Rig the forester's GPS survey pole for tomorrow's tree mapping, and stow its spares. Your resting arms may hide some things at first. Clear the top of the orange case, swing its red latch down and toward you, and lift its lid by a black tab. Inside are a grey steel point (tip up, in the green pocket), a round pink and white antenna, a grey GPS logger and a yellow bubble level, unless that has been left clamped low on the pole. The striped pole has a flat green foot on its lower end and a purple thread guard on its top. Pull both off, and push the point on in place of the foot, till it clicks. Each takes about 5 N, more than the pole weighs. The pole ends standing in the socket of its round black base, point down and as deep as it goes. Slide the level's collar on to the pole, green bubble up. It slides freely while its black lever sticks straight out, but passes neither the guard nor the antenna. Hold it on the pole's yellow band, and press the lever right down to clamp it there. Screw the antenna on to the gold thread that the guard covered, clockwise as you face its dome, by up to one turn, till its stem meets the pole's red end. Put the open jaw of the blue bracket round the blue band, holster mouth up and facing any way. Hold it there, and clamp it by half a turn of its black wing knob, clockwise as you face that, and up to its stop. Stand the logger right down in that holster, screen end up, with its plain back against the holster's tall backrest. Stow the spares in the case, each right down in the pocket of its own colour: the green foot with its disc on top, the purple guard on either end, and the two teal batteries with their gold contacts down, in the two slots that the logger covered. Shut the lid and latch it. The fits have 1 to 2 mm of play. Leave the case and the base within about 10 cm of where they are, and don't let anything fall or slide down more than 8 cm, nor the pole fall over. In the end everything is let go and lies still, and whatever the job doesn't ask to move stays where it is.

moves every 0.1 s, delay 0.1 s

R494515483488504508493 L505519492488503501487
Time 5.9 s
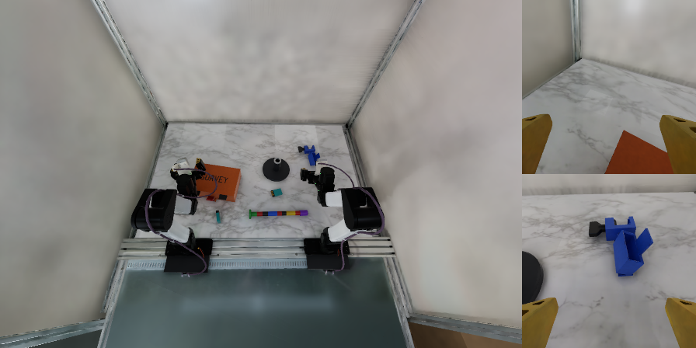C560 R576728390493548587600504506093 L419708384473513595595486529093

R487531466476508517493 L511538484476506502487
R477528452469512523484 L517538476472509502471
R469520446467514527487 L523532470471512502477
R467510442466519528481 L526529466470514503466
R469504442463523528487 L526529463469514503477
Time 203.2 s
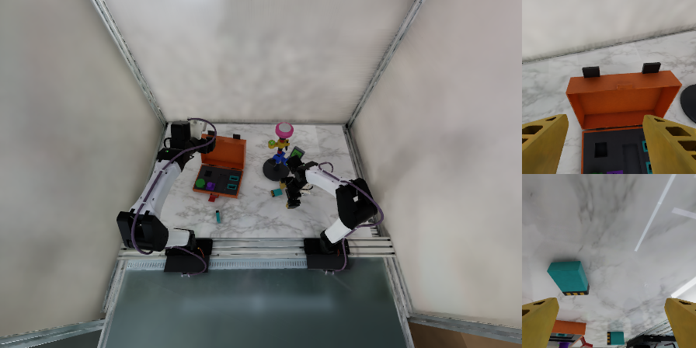C560 R536733349467594492523500403092 L446675394520558579597500476064

hold
R495505509501502501500
R490509517502504502500
R490508517503504502500
R488509520504504503500
R487508520505503503500
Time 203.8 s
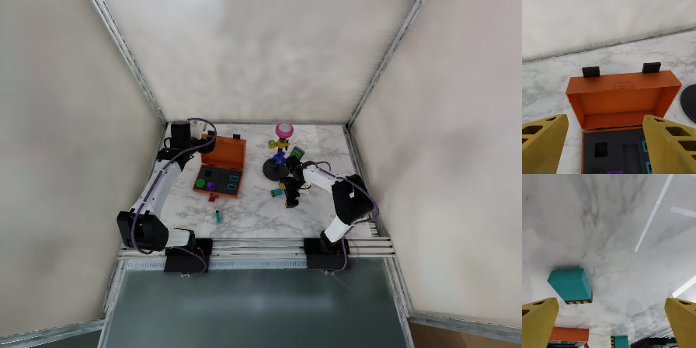C560 R535736351467594491521498402092 L446675394520558579597500476064

R488508519505503503500
R489509515504502503500
R491508512504502503500
R492509509504501502500
R493506507504501502500
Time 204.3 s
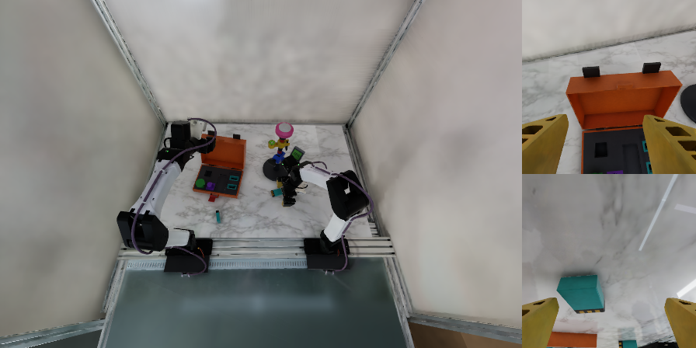C560 R533739354466594492519499402092 L446675394520558579597500476064

R495507505503501502500
R497509502501501501500
R498512499
R498513498
R499510498
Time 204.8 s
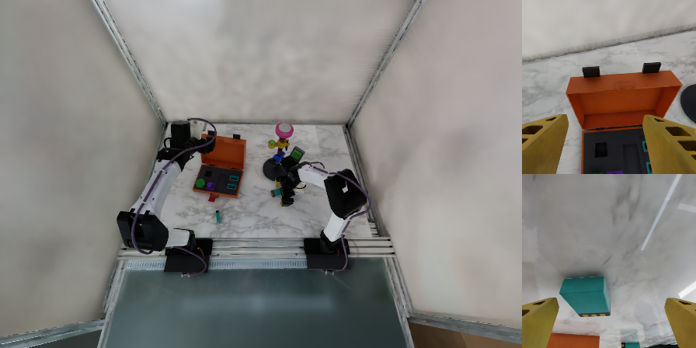C560 R531741355466594494519500402092 L446675394520558579597500476064

R500509498
R501507498
R501507498
R501507497
R501507497
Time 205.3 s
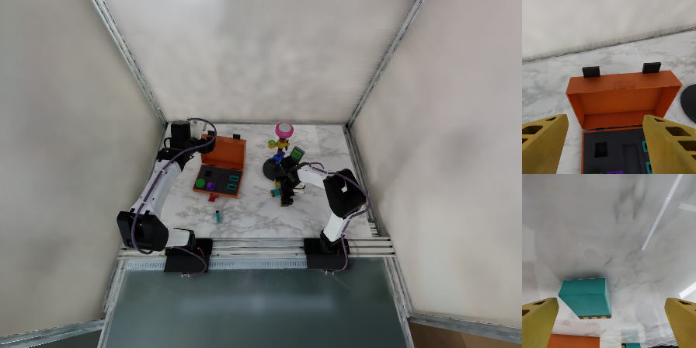C560 R530742355465594494519501402092 L446675394520558579597500476064

R501505498
R500502500
hold
hold
hold
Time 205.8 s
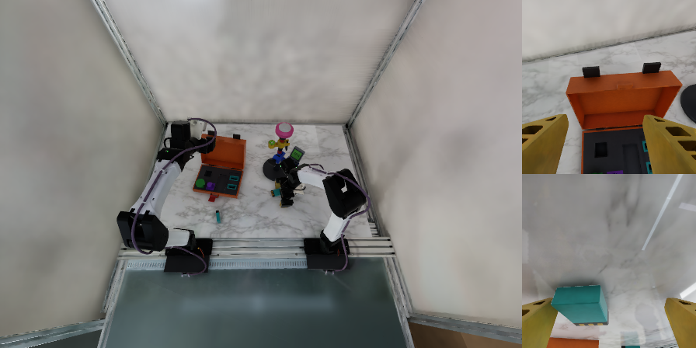C560 R531743354465594494519501402092 L446675394520558579597500476064

R501501499499499499460
R501501499499499499460
R501501500500499499460
R501501500500499499460
R501501500500499499460
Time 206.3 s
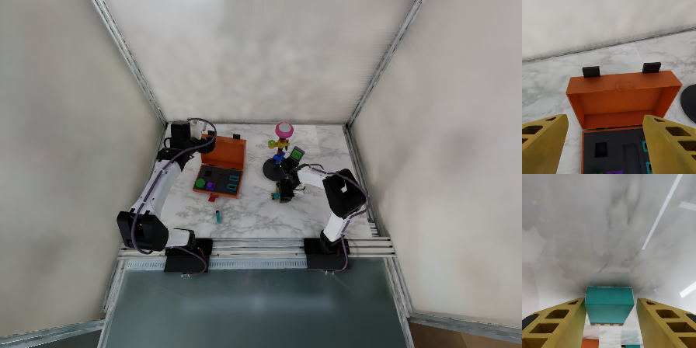C560 R530743354465593494518501402038 L446675394520558579597500476064

R501501500500500499467
R501501500500500499467
R501501500500499499467
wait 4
R505491499500500497490
R510482498499500494490
R509471502507495489490
R505460507515490485490
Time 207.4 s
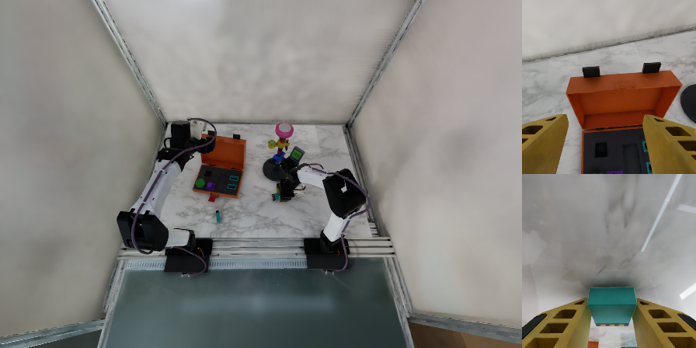C560 R532743354469595494519500402034 L446675394520558579597500476064

R482445515529478483490
R463433524539468482490
R449432534545462478490
R446436542547462475490
R444447549548464468490
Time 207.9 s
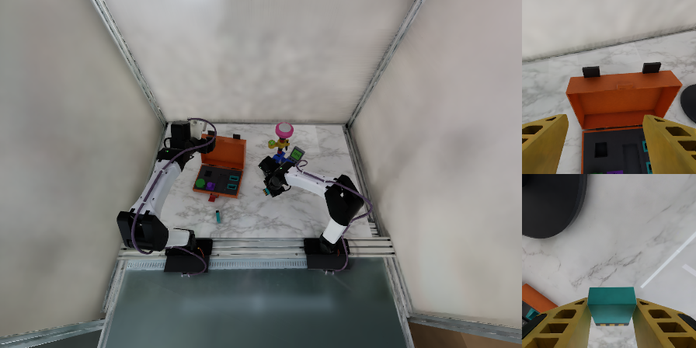C560 R517726359486596524554528421034 L446675394520558579597500476064

R442460552548466462490
R439473549547471459490
R436478546546475459490
R439485541542482464490
R442491535538487469490
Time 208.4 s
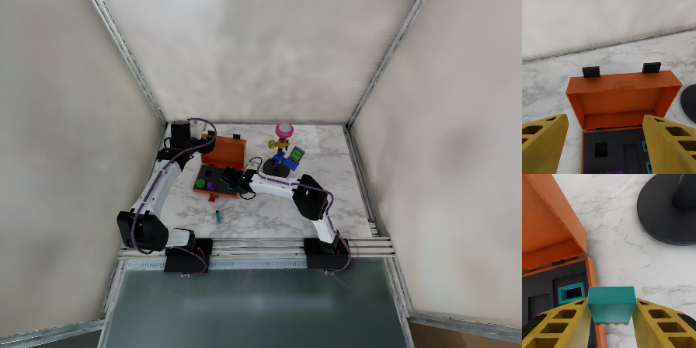C560 R489722372505573568593521471034 L446675394520558579597500476064

R457495527531493478490
R466496521524496486490
R482493516517499493490
R490496513511500498490
R496493510507501500490
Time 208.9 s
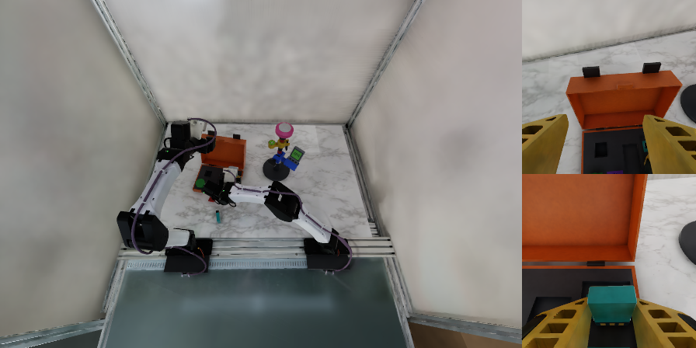C560 R475730378513549586599500486034 L446675394520558579597500476064

R496492508505501501490
R497492507504501501490
R497492506503501502490
R497492506503501502490
R497492506503500502490
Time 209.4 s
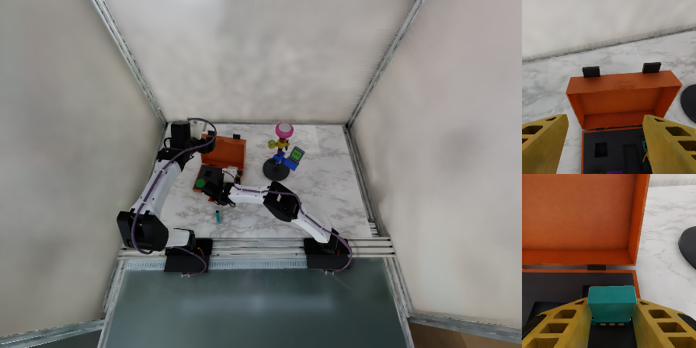C560 R474730379513546588599499486034 L446675394519558579597500476064

R497493506502500502490
R497493504502500502490
R498494503
R498494502
R499495502
